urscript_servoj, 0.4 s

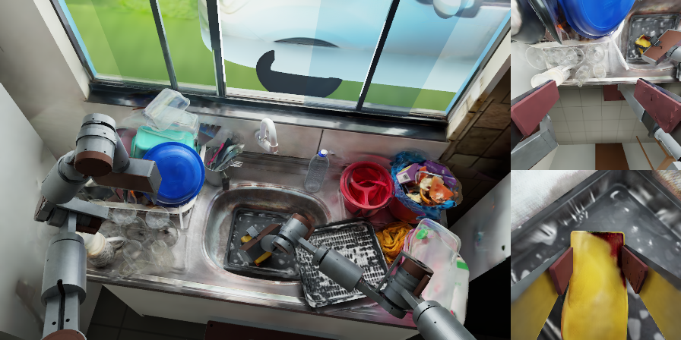R joints -44 104 23 -53 30 57 14, 501 126 -71, 33 37 -87, 74 -68 0, 46. L joints -156 -65 122 -116 -87 140 -76, 418 408 360, 0 0 -100, -2 -100 0, 84. Camera -7 43 1299, 50 7 -86, 14 -99 0
servoj([-0.7683, 1.8145, 0.3945, -0.9283, 0.5266, 1.0004, 0.2480]) # right
rq_move(115) # right
servoj([-2.7151, -1.1284, 2.1351, -2.0181, -1.5140, 2.4458, -1.3284]) # left
rq_move(0) # left

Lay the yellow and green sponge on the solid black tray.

servoj([-0.7689, 1.8135, 0.3930, -0.9316, 0.5259, 1.0018, 0.2508]) # right
rq_move(55) # right
